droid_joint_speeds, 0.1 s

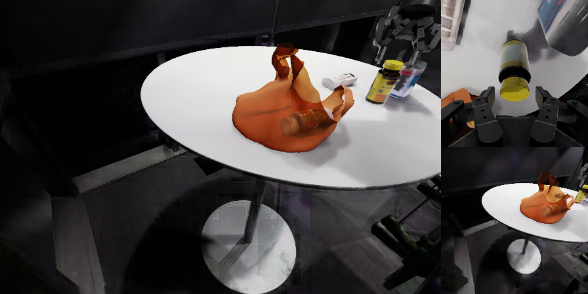R joints -217 -68 91 -82 -77 21, 504 -137 113, -27 48 -84, -88 -48 1, 56. Camera 264 528 261, 66 -42 -62, -52 -85 3

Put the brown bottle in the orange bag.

[-0.01, 0.00, -0.02, 0.02, -0.01, -0.01, 0.35]
